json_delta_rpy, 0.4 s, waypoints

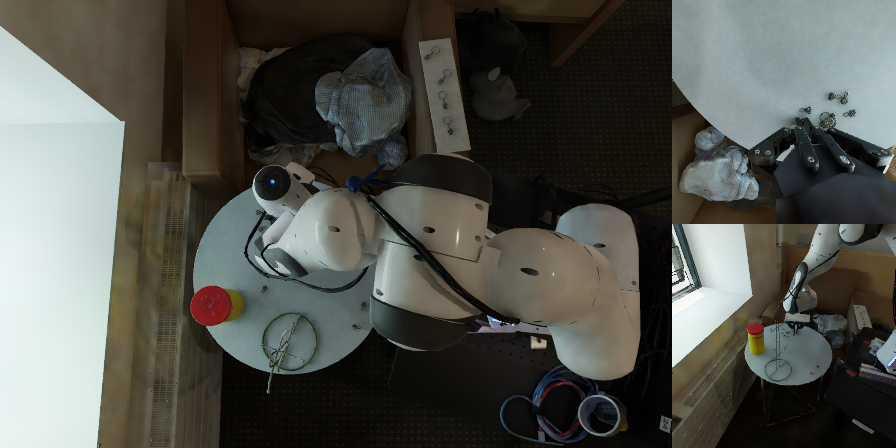R 537 -41 -72, 0 0 -100, 88 47 0, 11. Camera 370 111 1011, 4 -15 -99, -96 -29 0

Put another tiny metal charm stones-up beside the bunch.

{"arm": {"position": {"x": -1.8, "y": 0.2, "z": 2.0}, "rotation": {"roll": 0.2, "pitch": 0.0, "yaw": 0.0}, "grip": 0.00}}
